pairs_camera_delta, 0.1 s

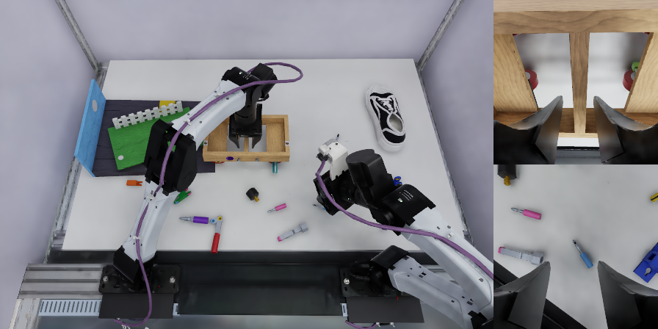R 203 68 895, -42 -15 90, 79 -54 28, 55. L -3 -65 1033, 1 32 95, 100 1 -2, 36. Camera 955, -2 -48 -88

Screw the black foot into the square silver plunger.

R: position x=+0 y=+0 z=+0 rotation rx=+0.1 ry=-0.1 rz=+0.0 grip=+1 | L: position x=+1 y=-22 z=-39 rotation rx=+2.5 ry=+0.7 rz=-0.4 grip=-1
